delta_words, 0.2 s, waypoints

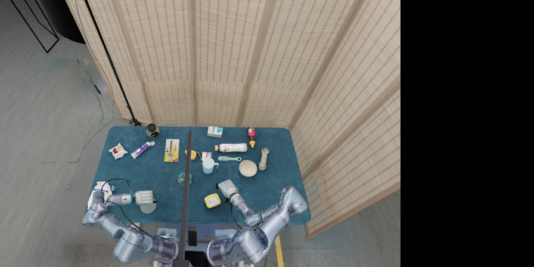R 126 1235 397, -41 89 -22, -50 -1 87, 83, tips -32 80 125, -43 150 130, -41 81 83, -52 85 62, -65 76 51. L -323 1361 389, 0 100 1, 97 0 22, 0, tips -16 100 98, -3 110 139, 11 77 95, 23 85 78, 40 86 69. Camera 1365, 0 83 56, 100 0 0

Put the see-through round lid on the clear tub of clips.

R right 20 up 7 away 3 ccw 2 open 5t500501500i500499500 L up 1 tipnear 1t500500500i500500500
